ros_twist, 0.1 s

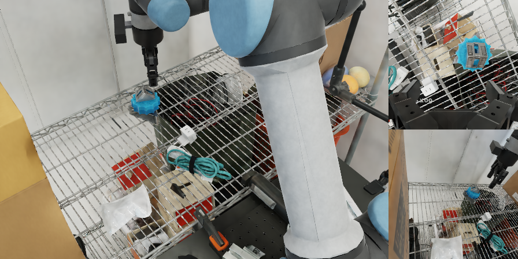R 695 -6 197, 0 0 -100, 85 -52 0, 85. Camera -61 483 897, 53 -45 -72, -65 -76 0

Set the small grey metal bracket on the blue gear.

twist: {linear: {x: 0.006, y: -0.001, z: -0.001}, angular: {x: 0.00, y: 0.00, z: 0.00}}
gripper: {position: 0.085}
